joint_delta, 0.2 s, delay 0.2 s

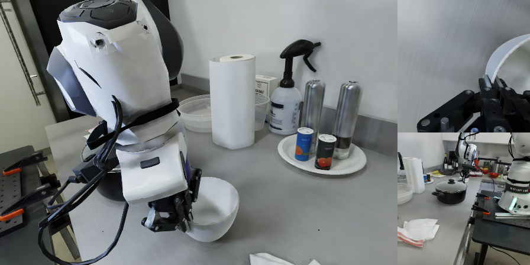R joints -21 32 -25 -123 49 151 -14, 394 -406 78, 18 6 -98, 93 31 19, 7. Camera 262 -668 396, 50 74 -44, 80 -59 -9

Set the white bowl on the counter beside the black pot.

R479523521518527505474493
